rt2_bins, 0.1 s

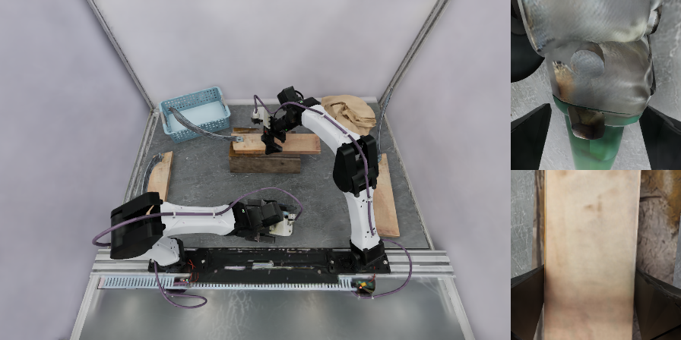R 427 -5 117, 2 71 -71, 100 -3 0, 80. L 147 35 42, 37 -28 -89, -92 6 -40, 86. Camera -113 13 855, 49 3 -87, 1 -100 -3

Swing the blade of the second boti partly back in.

0 128 128 128 127 128 128 137 127 131 137 123 123 124 1
